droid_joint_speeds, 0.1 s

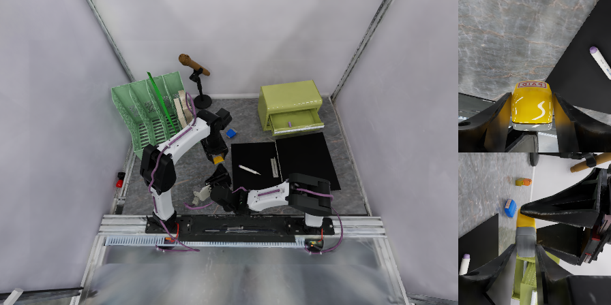R joints 81 104 51 29 51 -69, 216 80 136, 86 44 -26, 25 9 96, 21. L joints -35 108 96 -77 -4 -59, 268 91 129, 6 4 -100, 40 -92 -1, 42. Camera -165 7 948, 49 3 -87, 1 -100 -3

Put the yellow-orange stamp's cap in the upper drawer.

[-0.03, 0.01, 0.00, 0.00, -0.02, 0.00, 1.00, -0.04, -0.02, -0.02, -0.07, 0.07, 0.01, 1.00]
